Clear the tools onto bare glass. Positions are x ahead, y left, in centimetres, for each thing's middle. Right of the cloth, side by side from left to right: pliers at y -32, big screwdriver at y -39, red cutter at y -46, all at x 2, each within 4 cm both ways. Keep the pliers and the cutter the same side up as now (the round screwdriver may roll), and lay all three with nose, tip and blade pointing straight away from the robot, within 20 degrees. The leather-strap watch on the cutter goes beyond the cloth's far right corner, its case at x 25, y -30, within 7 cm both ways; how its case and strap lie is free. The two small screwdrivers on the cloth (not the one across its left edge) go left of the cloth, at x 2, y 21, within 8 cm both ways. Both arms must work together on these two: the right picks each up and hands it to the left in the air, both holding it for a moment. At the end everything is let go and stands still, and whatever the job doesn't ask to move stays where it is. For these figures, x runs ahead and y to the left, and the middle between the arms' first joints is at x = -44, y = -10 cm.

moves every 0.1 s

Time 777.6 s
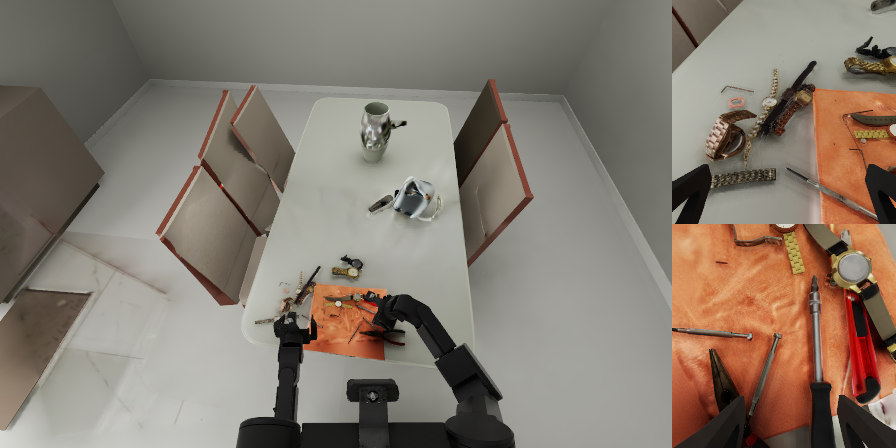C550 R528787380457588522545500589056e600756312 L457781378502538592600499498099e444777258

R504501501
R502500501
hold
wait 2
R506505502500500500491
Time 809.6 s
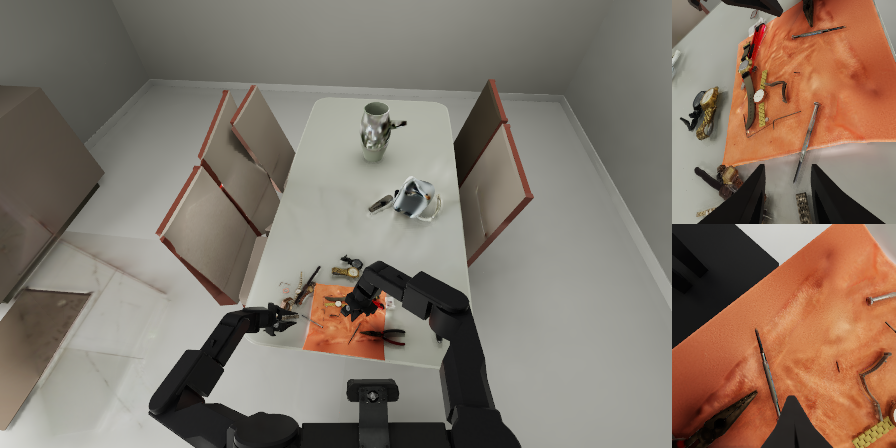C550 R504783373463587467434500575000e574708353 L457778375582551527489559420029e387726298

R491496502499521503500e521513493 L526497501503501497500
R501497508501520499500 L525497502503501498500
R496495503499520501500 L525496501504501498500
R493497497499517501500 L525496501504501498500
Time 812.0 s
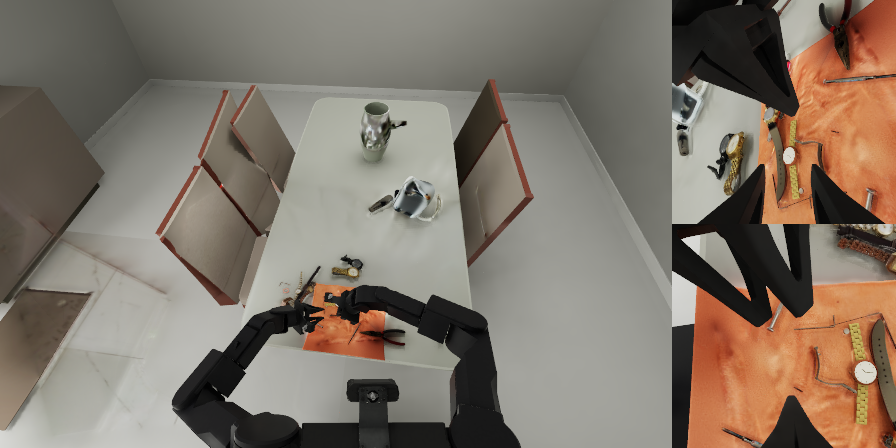C550 R492778377450586506513500599000e587723345 L480775378584543533492571430029e395736302

hold
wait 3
R501500499500497500514
R502500498500493500508
R507500498501488499512
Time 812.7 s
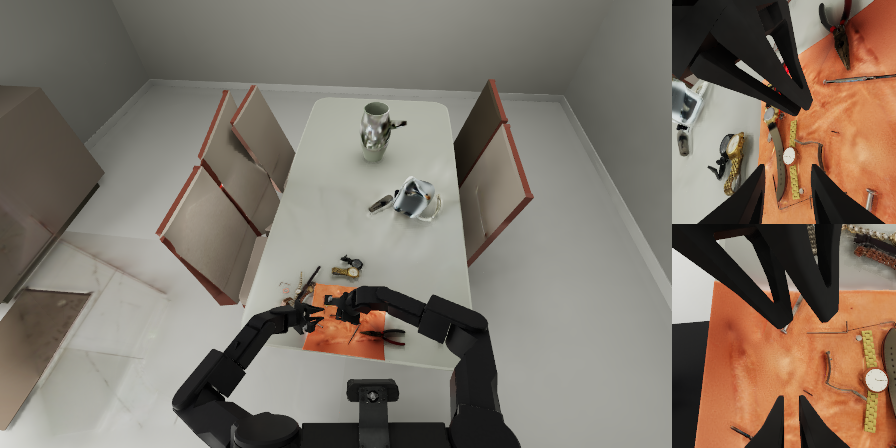C550 R492778374448585501503501600009e587722345 L480775378584543534492571430029e395736302

R511501501501485498505
R516502504502483497511
R517503504501483497508
R516504502501483497512
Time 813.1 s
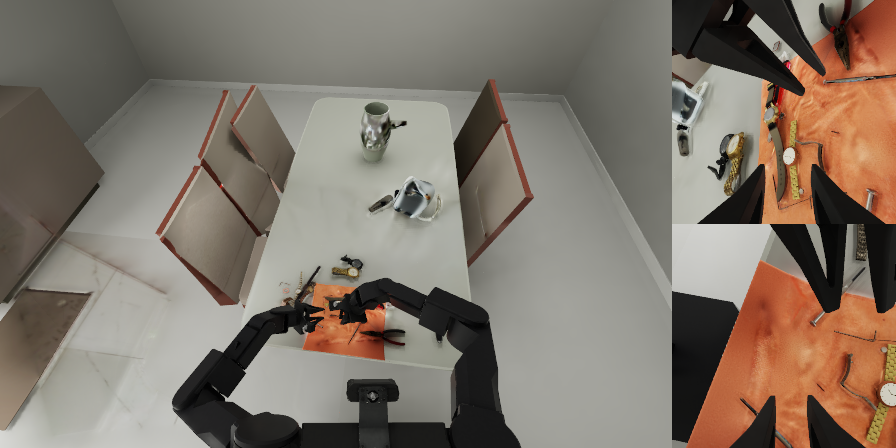C550 R496777371449585486476501597021e587717348 L480775378584543534492571430029e395736302

R514503502502483497509
R512502501502483498512
R509501499502482498508
R506501498501481498505
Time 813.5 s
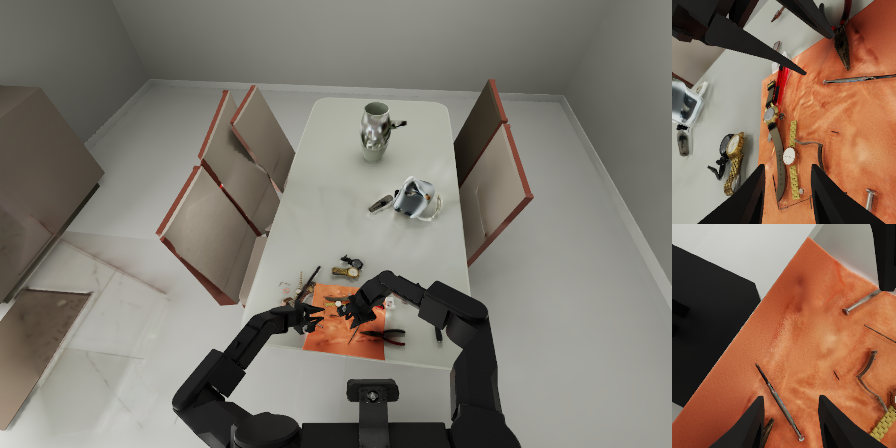C550 R503778368456586474450500587033e585713349 L480775377584543533492571430029e395736302

R506500498501481499500
R505500500501482500500
R504499501501483500500
R501506500499483501500
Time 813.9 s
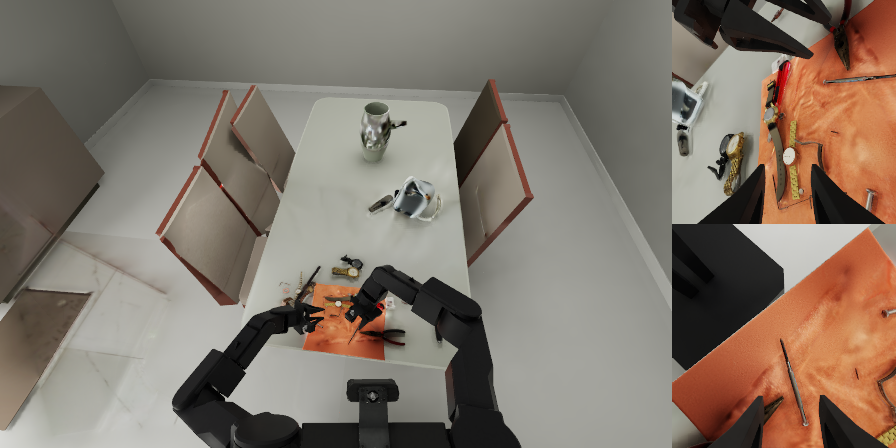C550 R508780368465587465429499570033e581712351 L480775377584543533492571430029e395736302

R500514498499481501500e473476512
R497510495499488499500e479473511
R507511504504489493500
R500509505501492500500
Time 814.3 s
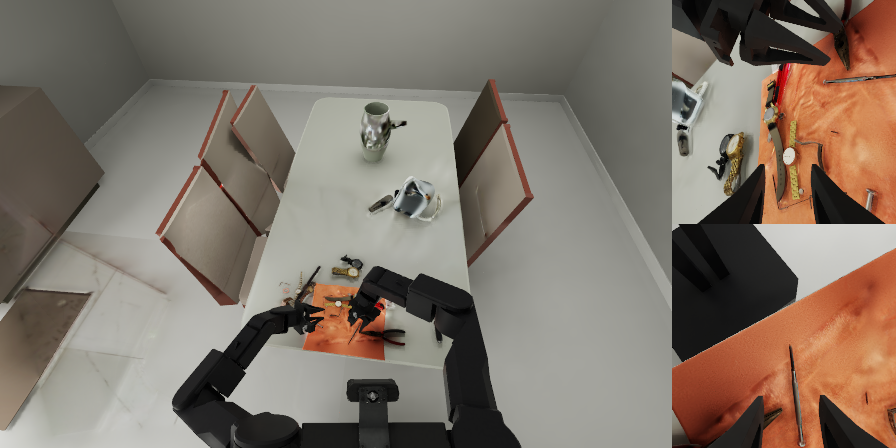C550 R508784366468585457418499558033e575706353 L480775377584543533492571430029e395736302

R504515506502492496500
R502510505502495497500
R499506508503498498500
R499505508e487492503
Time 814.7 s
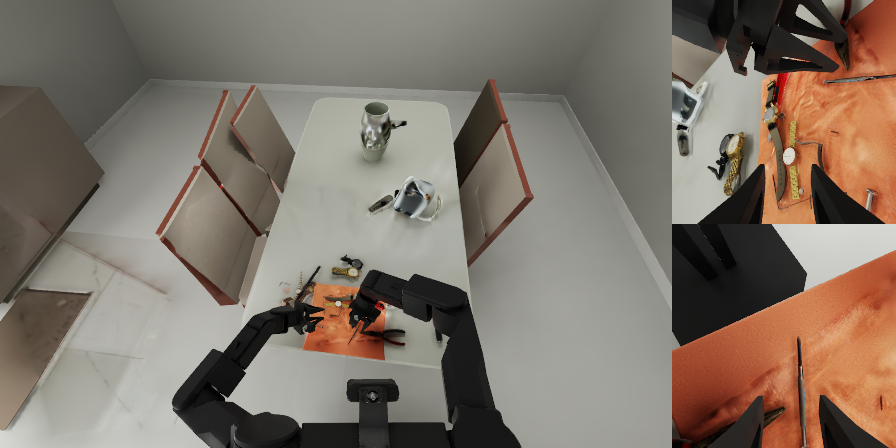C550 R509788367472585456415499553033e571705354 L480775377584543533492571430029e395736302

R499507508e485493503
R501506508502498497500
R499505508
R499505507
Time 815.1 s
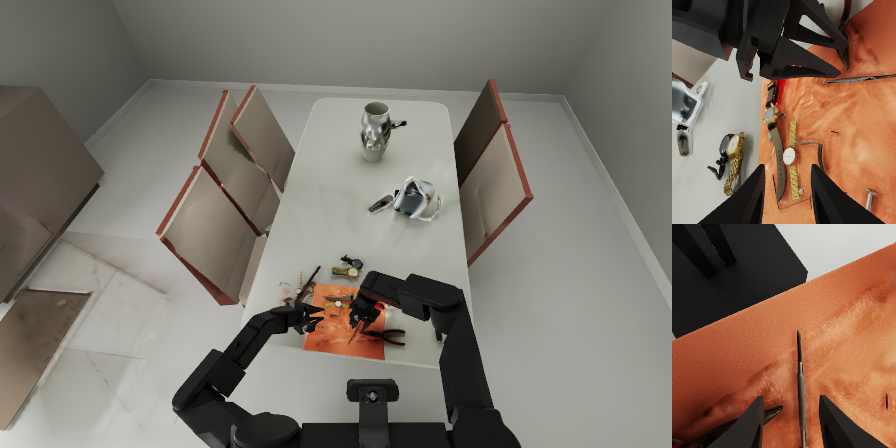C550 R509791368472585456415499552033e568704355 L480775377584543533492571430029e395736302

R499502507
R499501505
R499501504
R498501504
R498501504
